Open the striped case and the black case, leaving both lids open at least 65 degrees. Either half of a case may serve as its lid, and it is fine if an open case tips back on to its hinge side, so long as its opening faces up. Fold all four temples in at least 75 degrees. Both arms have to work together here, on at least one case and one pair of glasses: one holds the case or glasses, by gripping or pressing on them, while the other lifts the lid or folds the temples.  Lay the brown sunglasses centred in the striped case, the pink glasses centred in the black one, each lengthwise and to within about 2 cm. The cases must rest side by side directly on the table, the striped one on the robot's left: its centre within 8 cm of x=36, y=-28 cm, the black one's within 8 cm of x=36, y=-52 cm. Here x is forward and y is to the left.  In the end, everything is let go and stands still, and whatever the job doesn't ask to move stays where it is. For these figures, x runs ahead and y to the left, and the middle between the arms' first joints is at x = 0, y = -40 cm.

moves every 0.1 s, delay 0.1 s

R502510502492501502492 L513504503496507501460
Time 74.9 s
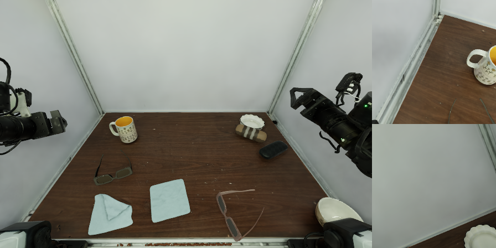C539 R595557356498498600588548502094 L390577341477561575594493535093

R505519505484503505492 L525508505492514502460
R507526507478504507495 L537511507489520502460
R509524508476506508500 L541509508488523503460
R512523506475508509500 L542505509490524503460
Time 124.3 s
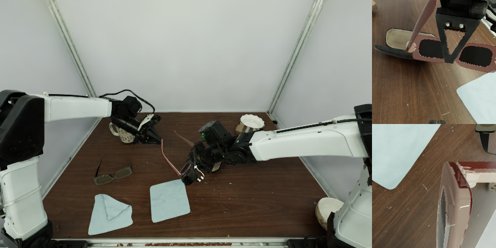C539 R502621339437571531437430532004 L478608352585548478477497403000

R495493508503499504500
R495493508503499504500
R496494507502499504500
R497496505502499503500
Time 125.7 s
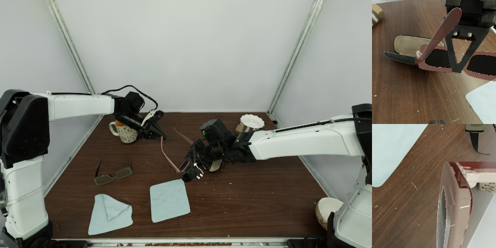C539 R501619341433567532439426529004 L483605356586547480477501403000

L531522527497499503500
L529517531498498503500
L529512534499498503500
L529510534499498504500
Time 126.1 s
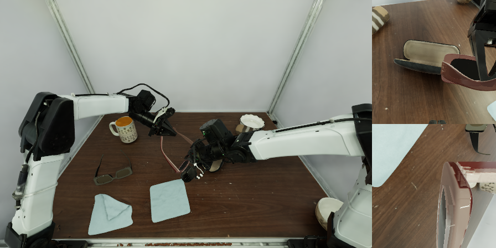C539 R501619341433567532439426529004 L492607365586546479476501403000

L532511521497498505500
L534512507495499506500
L535512491494499506500
L535510483495499505500
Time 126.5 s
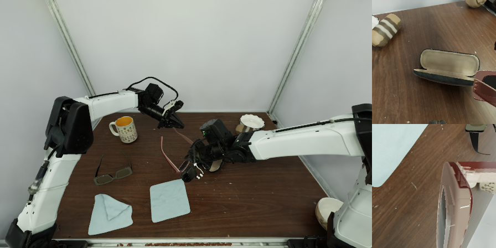C539 R501619341433567532439426529004 L500604372587546480476503403000

L520514475495498505500
L505514472498497504500
L493506474501496503500
L492492479505496500500
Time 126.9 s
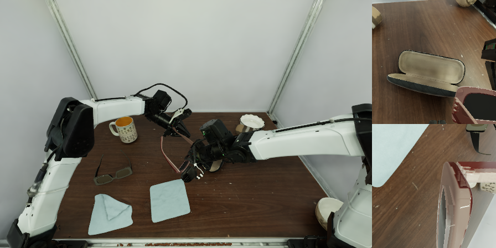C539 R501619341434568532439426529004 L504610361584548474474492404000

L494488483508497498500
L494495482506497499500
L497506479504498500500
L500513478503498501500
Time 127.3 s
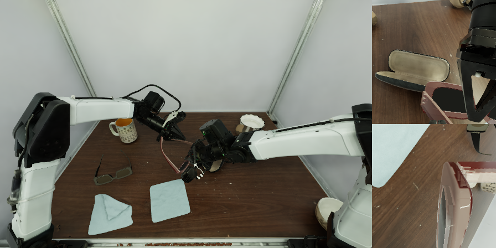C539 R501620341434568532439426529004 L500606354585548477476495403000

L505514481503498501500
L507513485504498501500
L508508491504498500500
L507505495504498500500
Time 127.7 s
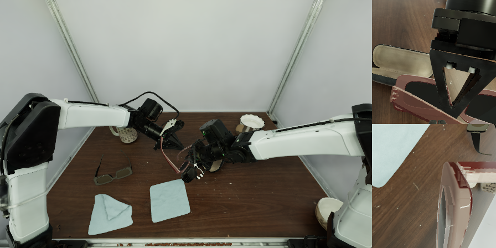C539 R501619341434568532439426529004 L498610346584548476476495403000

L496493499504498500500
L486483502503498500500
L473489500503498501500
L462500496
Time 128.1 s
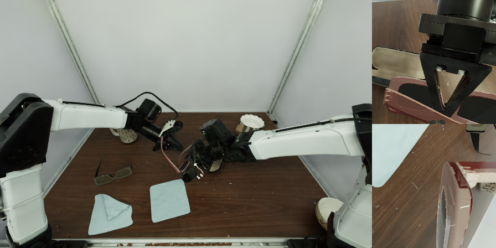C539 R501619341434568532439426529004 L497608345585548478477497403000

L457513492
L462518479
L469514469
L473508461501503499500
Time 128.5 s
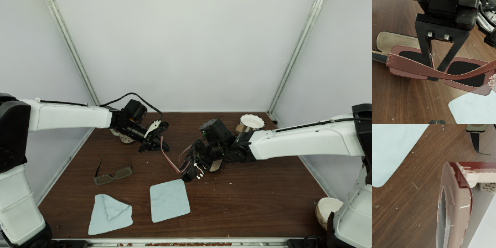C539 R501619341434568532439426529004 L484610342585550481480496402000

L483501472502503498500
L490499472502502498500
L495500468502502498500
L497504471
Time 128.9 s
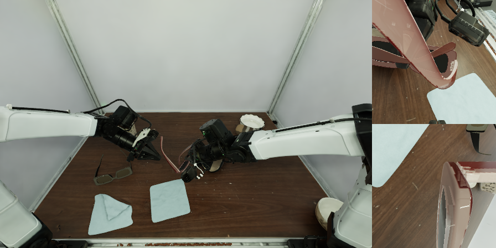C539 R501619341434568532439426529004 L477609332585550480479497402000

L508498475
L520494480
L530495484
L535496491
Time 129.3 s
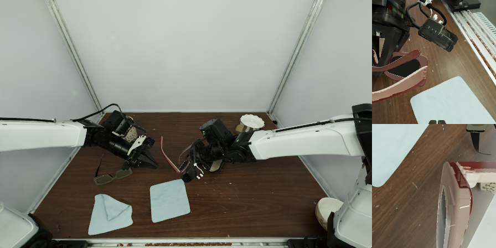C539 R501619341434568532439426529004 L478607323585548478476499403000

L533499515500497502500
L529502534500495502500
L526504546501495502500
L523508545501496502500
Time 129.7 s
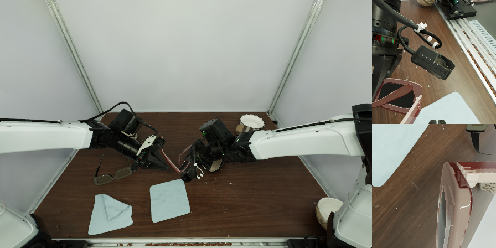C539 R501619341434568532439426529004 L487605322585547476474498404000

L521513539501496502500
L521516534501497502500
L521518532501497502500
L522517533501497502500
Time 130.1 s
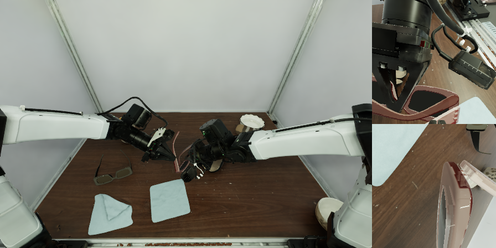C539 R501619341434568533439426529004 L492607332585547476475497403000

L522515531502497502500
L521513529502497501500
L516512522502497502500
L511511516501497502500
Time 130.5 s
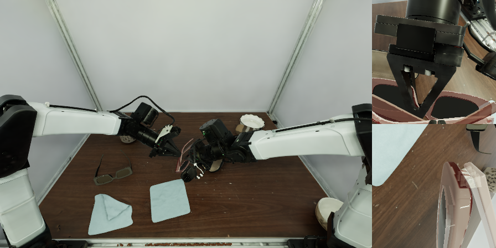C539 R501619341434568533439426529004 L496609338585547477475497403000

L498497517501498502500
L487484520501498502500
L479484523501498502500
L476490519
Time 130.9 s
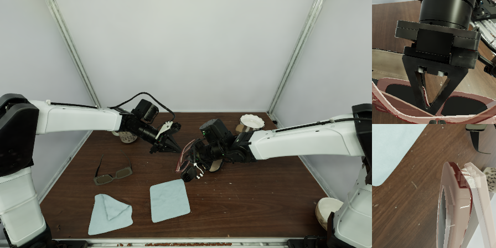C539 R501619341434567533439426529004 L495606342585548479477498403000

L479498510
L485499505
L490496505501503499500
L493495506502502499500
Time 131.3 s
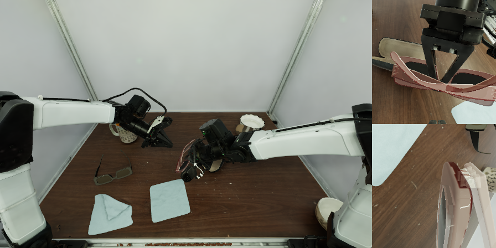C539 R501619341434567533439426529004 L487605346584550480479496402000

L495496506
L495498506
L496497506
L495496508502502498500
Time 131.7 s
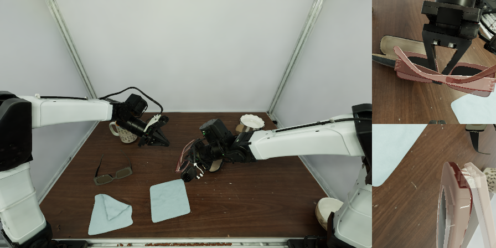C539 R501619341434567533439426529004 L485605347584550480479496402000

L498498507
L500499505
L503501503
L504502503
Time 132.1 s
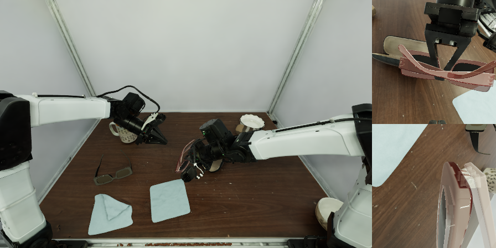C539 R501619341434567533439426529004 L483603348584550480478498402000

L504502504
L504501504
L504502504
L503504502
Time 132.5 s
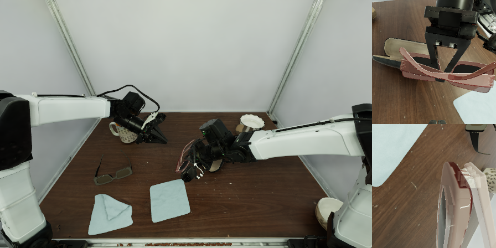C539 R501619341434567533439426529004 L483602348585549480477499403000

L501506501
L501504500
hold
hold
